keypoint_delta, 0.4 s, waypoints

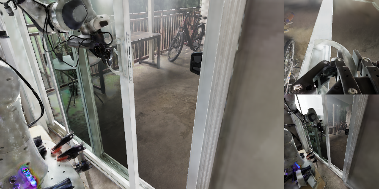R -171 267 857, 24 92 31, -84 4 54, 25. Camera 508, -1 46 89, 100 3 0

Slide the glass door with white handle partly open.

R585501422488499508532497484
